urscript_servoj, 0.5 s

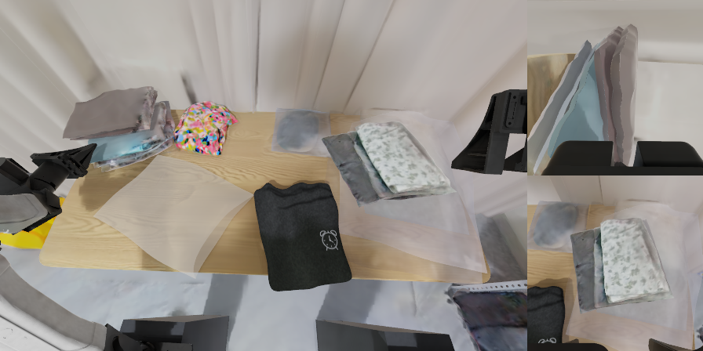R joints 0 78 97 -68 0 0, 303 -290 302, 65 1 -76, 0 -100 0, 73. L joints 45 128 69 47 43 -82, 475 553 107, 99 1 -15, 15 2 99, 0. Camera 98 46 571, 54 2 -84, 4 -100 0
servoj([-0.0049, 1.3657, 1.6954, -1.1950, -0.0047, -0.0041]) # right
rq_move(2) # right
servoj([0.7834, 2.2384, 1.2049, 0.8150, 0.7591, -1.4332]) # left
rq_move(255) # left

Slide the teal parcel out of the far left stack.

servoj([0.6813, 2.2347, 1.4056, 0.2131, 0.4412, -1.2924]) # left
